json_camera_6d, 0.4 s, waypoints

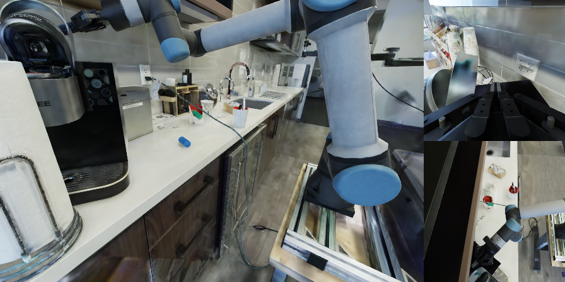R -379 -297 465, -92 37 -11, -26 -40 88, 1. Camera 334, 5 -92 -40
{"arm": {"position": [-0.379, -0.297, 0.465], "rotation": [-0.280, -0.840, -0.465, -0.259, -0.400, 0.879], "gripper": 0.001}}

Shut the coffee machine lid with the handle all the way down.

{"arm": {"position": [-0.381, -0.293, 0.467], "rotation": [-0.288, -0.840, -0.459, -0.258, -0.394, 0.882], "gripper": 0.000}}
